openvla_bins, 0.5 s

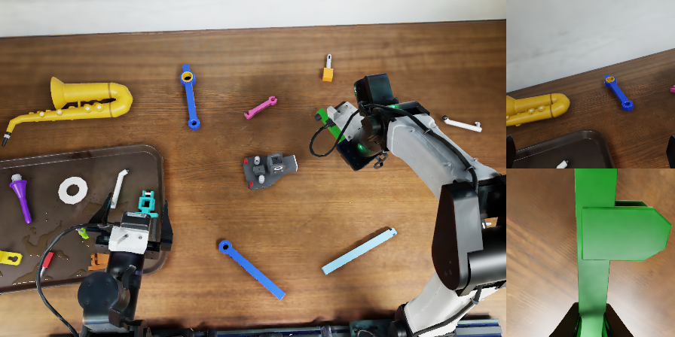R 220 -33 905, -2 17 99, 79 -60 12, 14. L -203 62 735, 6 -90 44, 97 15 17, 93. Camera 890, 0 -36 -93

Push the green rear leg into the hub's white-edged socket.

108 135 116 160 106 72 0 131 130 127 119 133 130 255
